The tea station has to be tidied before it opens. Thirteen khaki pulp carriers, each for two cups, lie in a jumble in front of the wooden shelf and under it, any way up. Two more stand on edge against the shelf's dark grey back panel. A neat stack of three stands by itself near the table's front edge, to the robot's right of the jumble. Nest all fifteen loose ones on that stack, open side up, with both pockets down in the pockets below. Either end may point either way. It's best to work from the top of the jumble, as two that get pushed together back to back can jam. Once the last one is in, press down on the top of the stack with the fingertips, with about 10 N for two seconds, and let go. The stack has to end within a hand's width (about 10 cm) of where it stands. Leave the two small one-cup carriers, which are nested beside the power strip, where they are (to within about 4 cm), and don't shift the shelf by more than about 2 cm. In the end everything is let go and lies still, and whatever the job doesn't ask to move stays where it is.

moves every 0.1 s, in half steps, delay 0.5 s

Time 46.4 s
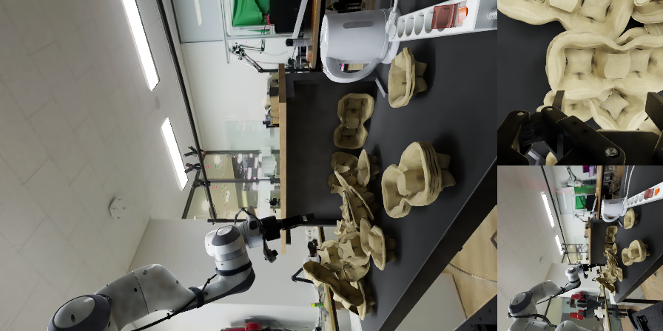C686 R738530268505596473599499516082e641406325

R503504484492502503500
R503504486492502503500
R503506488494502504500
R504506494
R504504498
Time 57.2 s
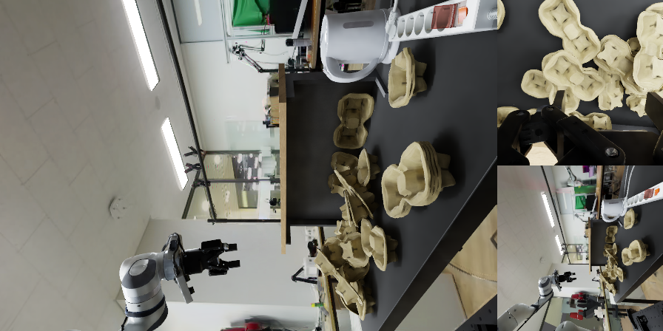C686 R722473295512599488569501573081e603400347

R481680453510574503500
R479702455510574503500
R481718459508574503500
R480718463506570502500
R482714467506564504500
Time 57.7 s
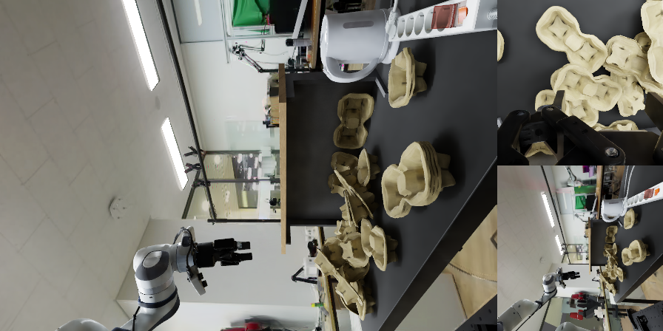C686 R720488289506600493588498547081e610399344

R486668473504548504500
R489624479500534502500
R493566486496520502500
R495522488492510499500
R497494490492504497500
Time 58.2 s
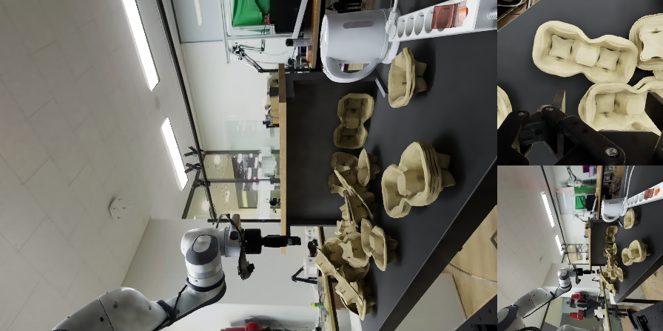C686 R717527282501600499600499504081e625401333

R499486490490502497500
R497488492492502497500
R493488492492502497500
R492490495494502498500
R490492499
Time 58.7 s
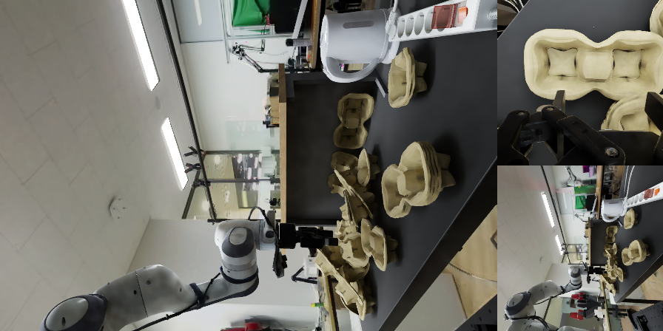C686 R716544280499600503599502490081e636405324

R490494503
R490498505
R492500503
R496502502
hold
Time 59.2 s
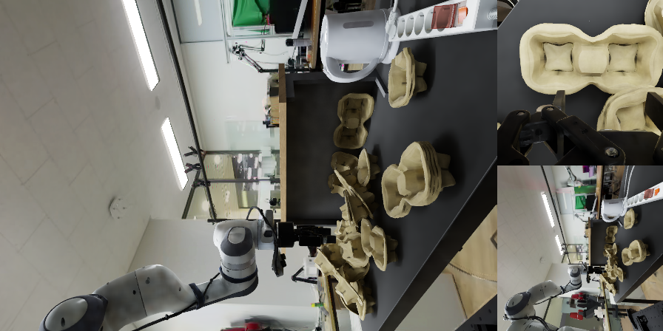C686 R717543279500600500599500488081e636404324

hold
hold
hold
R504534506
R503566512
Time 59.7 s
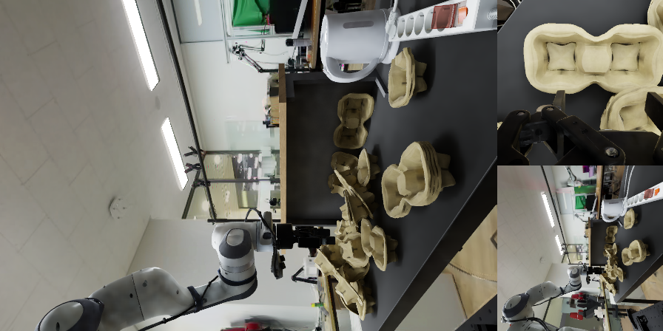C686 R715542279500600499599500488081e635404325

R505612520
R506648526500498502500
R510650525
R511640519
R512610507
R510582493
R515558485
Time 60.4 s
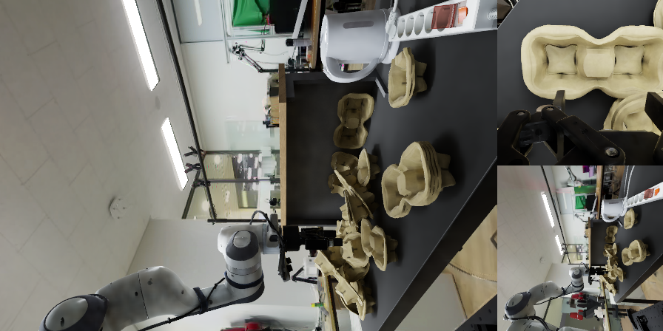C686 R715554282501600498599499489081e640407321

R515544485
R515532487
R513526491
R511520491
R510514493
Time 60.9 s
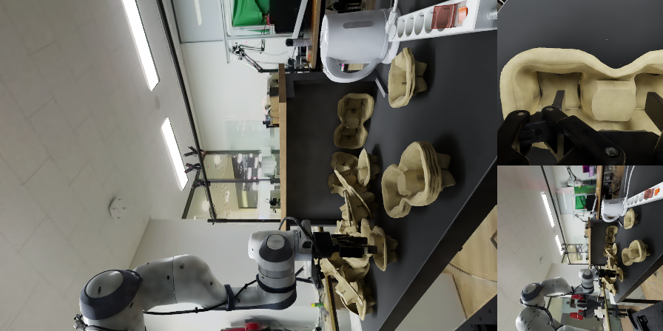C686 R714571284501600499599499489081e650414314

R511514491
R511514491
R508514493
R508514493
R508516493500500502460
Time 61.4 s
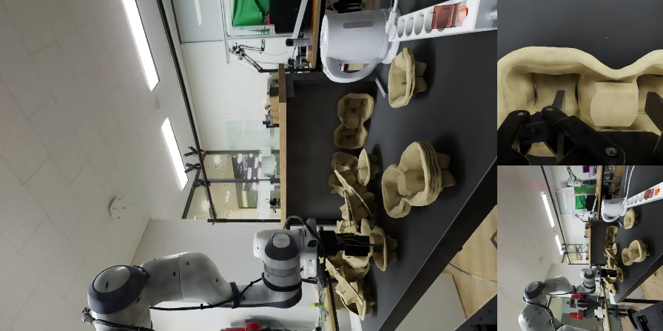C686 R715573284501600499599499489081e652416313

R508514495500500502460
R506514496500500502460
R502510496500500502460
R500506498500500502460
R498506500502500502460
R498506500502500502460
R498506500
R498506502
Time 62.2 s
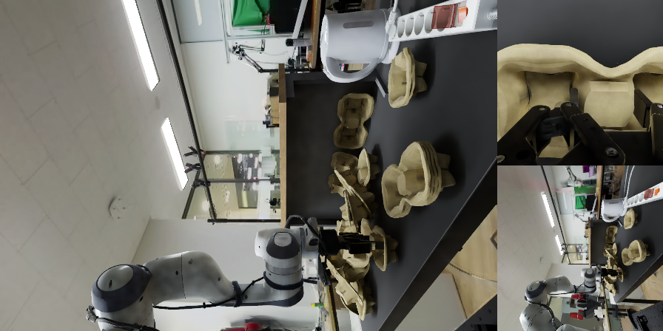C686 R716574283500600498599499489056e654417312

R496506502
R496506502
R486502503
R478498503
R450484505
R421472507
R393452505
R371432504
R368390490500492500490
R375352478500486496490
R374320460500482496490
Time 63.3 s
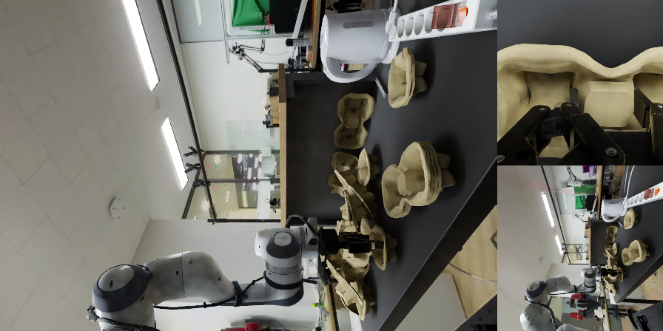C686 R714574282500600499599500489056e651415313

R369304445500478496490
R364320439500474496490
R362346437500474496490
R362396441500474496490
R367438441502474496490
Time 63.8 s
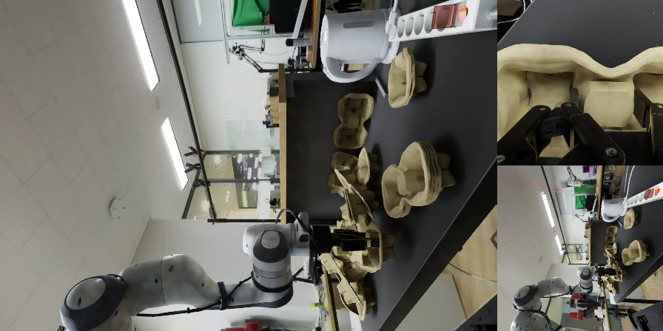C686 R697561276498600500600502493056e638408319

R371488442502472496490
R376522438502470496490
R386552441502472498490
R400572441500474498490
R427572455500480498490
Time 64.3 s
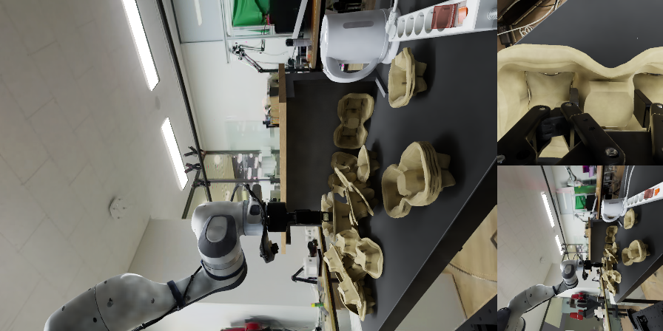C686 R675535259498600498600502508056e617399332

R450564469500484500490
R477538484500488498490
R495512492498492498490
R502496496498494496490
R502488498496494494490
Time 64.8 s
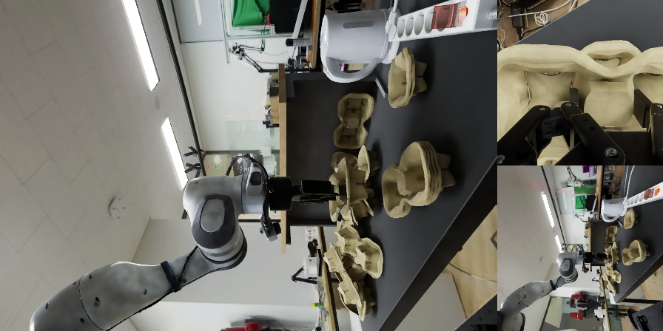C686 R654543246499600500598501522056e615400327

R502486502498494494490
R502488504498496494490
R500488504
R500488506
R501490508
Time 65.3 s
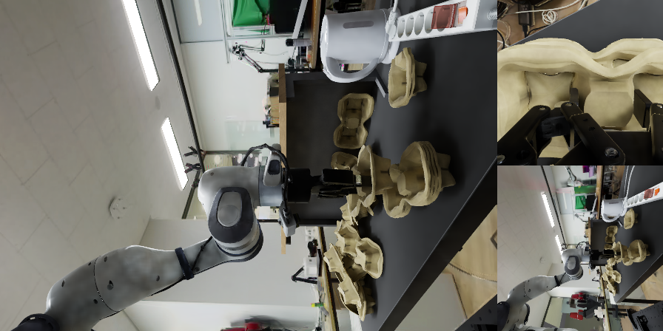C686 R651549244497600501597502525056e619402320

R501492510
R501496512
R499500510
R500500506
R498502502
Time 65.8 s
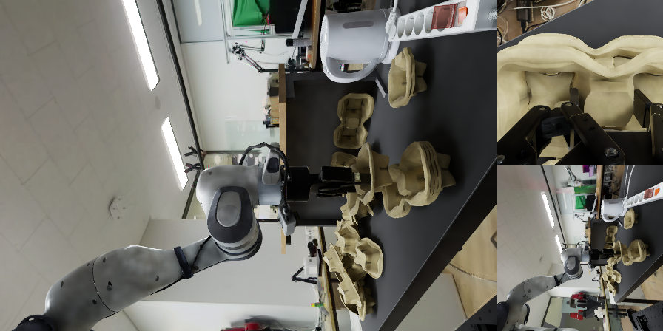C686 R650548243499600500596501527056e619401321

hold
hold
hold
hold
R500516494
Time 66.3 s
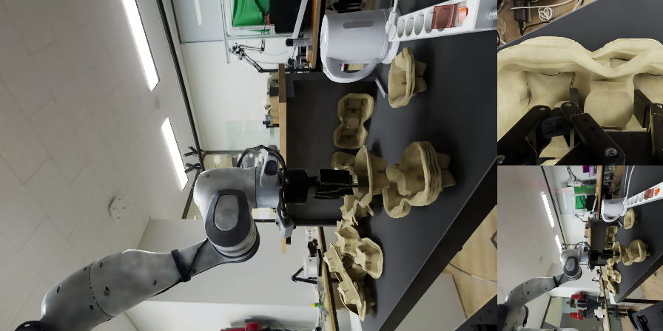C686 R651547245500600500596500527056e618401322

R499530492500498498490
R497550490
R495568490
R495584490
R497592492
R499586492
R501576492
R503562490
R505552486
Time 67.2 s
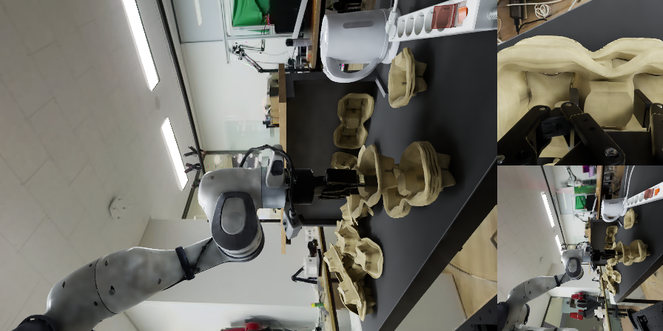C686 R650554244503600499596498527056e621403317

R505540484
R505532484
R505526484
R507520486
R507520486502498500526
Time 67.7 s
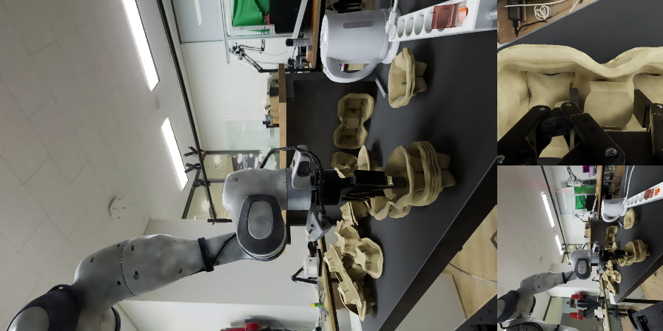C686 R649564245502600500596498527056e626406309

R507520486502498500526
R505520486502498502526
R505520486502498502522
R505504488502498502509
R505488488
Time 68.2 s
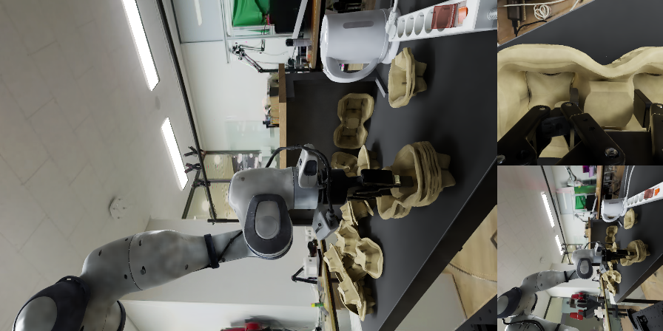C686 R649566245502600500596498527056e627408307

R505452490
R504416494
R521406515504506496500
R538408536505512490500
R571434579509524479500
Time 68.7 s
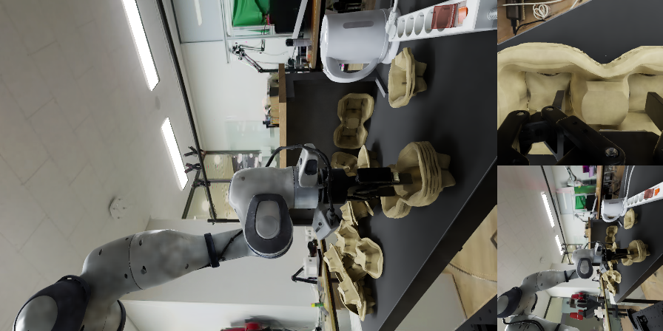C686 R650566244502600499596498527082e626406309

R597458614514532471500
R621476644520536463500
R630480655523538459500
R634478655525538459500
R635474651527538458500
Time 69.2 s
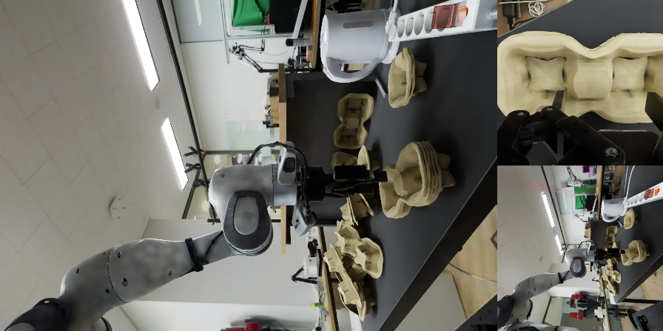C686 R656552247511599501597489520082e622403319

R637472649529538458500
R641472649533536456500
R643470649535534456500
R643470647539532456500
R645470646541530457500
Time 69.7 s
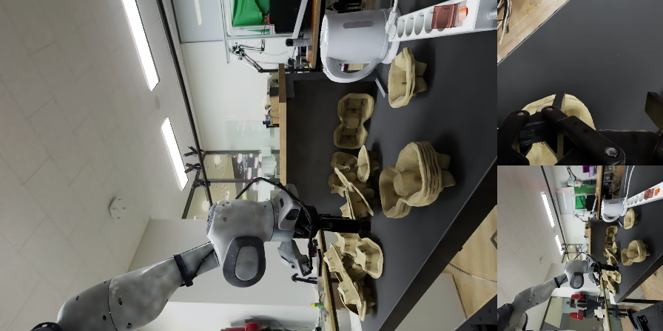C686 R678550271536593507593465493082e620400329

R647470644543530457500
R638474631541526461500
R629482620540522467500
R602494591532514476500
R582502565525508484500
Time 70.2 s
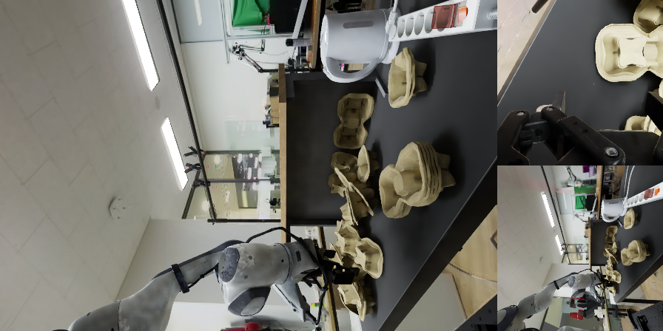C686 R704545300563576513574445461082e622400335

R558508536517504491500
R543508519510500495500
R533508512508500497500
R529506512506498496500
R525506510506498496500
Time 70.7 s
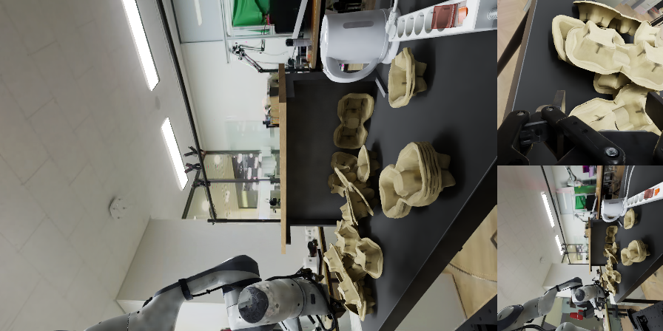C686 R723540321580557516554442438082e625400337

R525506510
R522508507
R516508507
R508506505
hold
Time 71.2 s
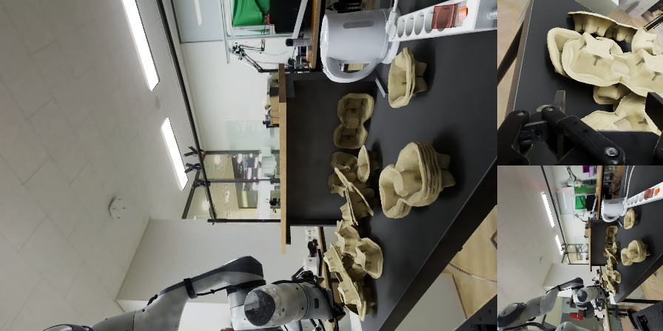C686 R725540322581556517552443437082e628401335

hold
R496494498
R496494500
R496494500
R498494502
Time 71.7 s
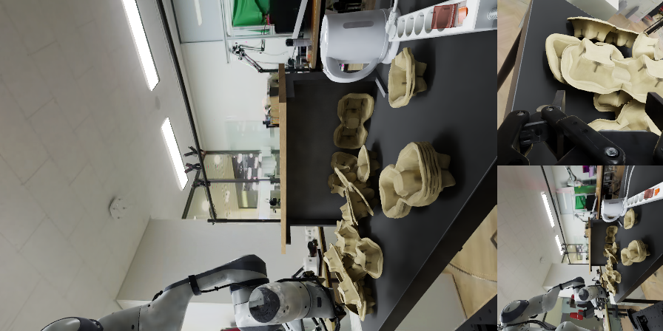C686 R728542323581555519553444436082e631401334

R496494502
R496494502
R496494502
R496494502
R527508510510502503500
R557522520524504506500
R598544530539506511500
R630570540551506517500
R630590540545502519500
R618602536535502518500
R591600526519500515500
R569590520507500510500
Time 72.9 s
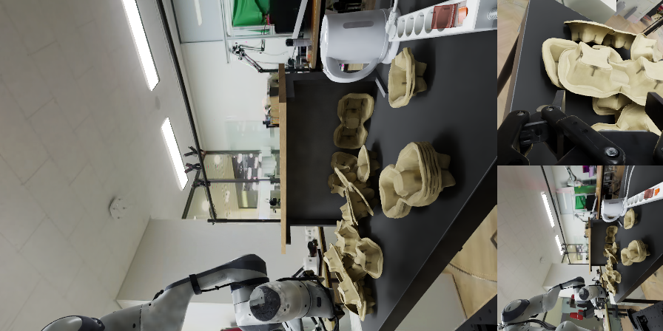C686 R735540325582553522550451429082e637404331

R549570515503500510500
R537554510499500508500
R526540504498502506500
R518532499498502506500
R510528495498502506500
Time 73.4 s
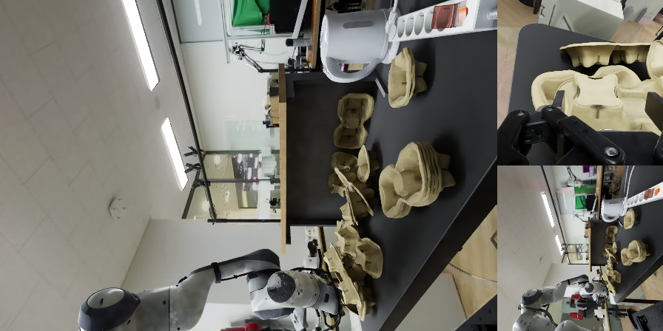C686 R753551332580552531552466422082e651411325

R505526492498502506500
R503526492498502506500
R502526494498502506500
R502526494498502506500
R502526494498502506500
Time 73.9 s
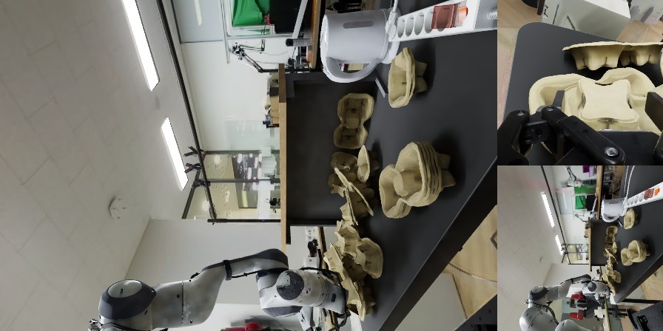C686 R756553333579552531553467422082e657415324

R504524496500502504460
R506520498500502504460
R504514498500502502460
R502506498500502500460
R498500498500502500460
R496498496500502500460
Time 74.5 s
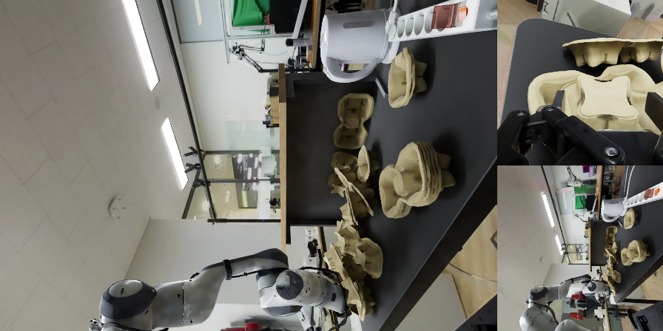C686 R756555332578554531553467422081e657416323

R496498496500500500460
R496498496
R496498496
R496498496
R496498498
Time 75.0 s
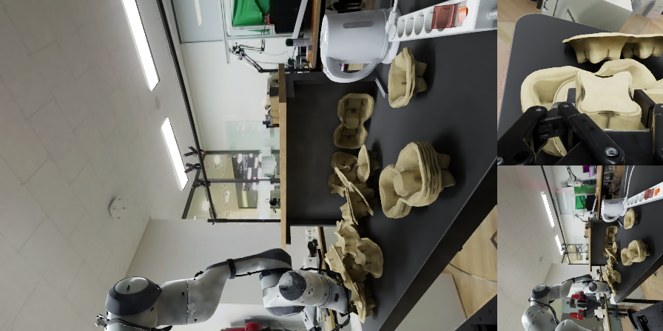C686 R757557333578554530553467422060e659417323

R496498502
R498496504
R498498504
R498498504
R498498504
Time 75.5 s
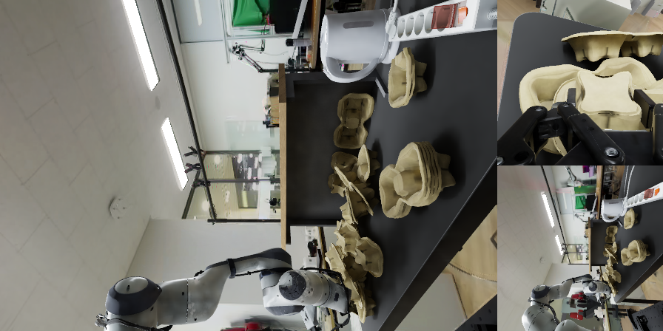C686 R757557332578555529553467422060e659417323

R498498504
R498498504
R498498504
R498498504
R498496504
R498496502
R498496502
R498496502
R498496500
R500486500
R500474500
R500442500
R500414500
R494390494496500500490
